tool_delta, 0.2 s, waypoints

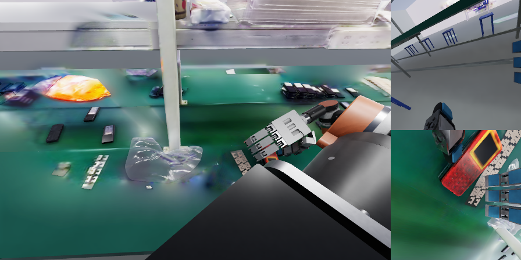R 314 590 499, -13 93 34, 99 14 0, 67, tips -99 -55 142, -117 -137 144, -90 -154 141, -64 -171 138. L -518 808 -193, -79 38 48, 54 8 84, 144, tips -104 36 147, -157 205 127, -127 221 127, -95 235 127. Base. Head -40 43. Camera 662, 0 68 73, 100 0 0

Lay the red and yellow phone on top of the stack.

R511494465500500500505t500499500 L499500501500500500501t500500500i500500500m500501500r500500500 B500500500 E500500
